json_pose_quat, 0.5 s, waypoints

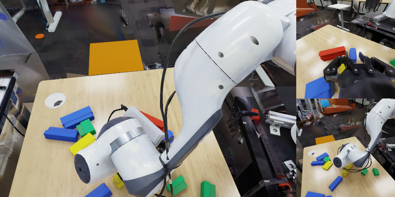R 523 -17 78, -58 -58 -57, -69 72 -3, 48. Camera 574 349 717, 0 -65 -76, -100 -1 1
{"arm": {"position": [0.523, -0.017, 0.078], "rotation": [0.423, 0.325, -0.825, 0.184], "gripper": 0.048}}

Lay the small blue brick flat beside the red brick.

{"arm": {"position": [0.539, 0.002, 0.151], "rotation": [0.423, 0.336, -0.824, 0.170], "gripper": 0.088}}
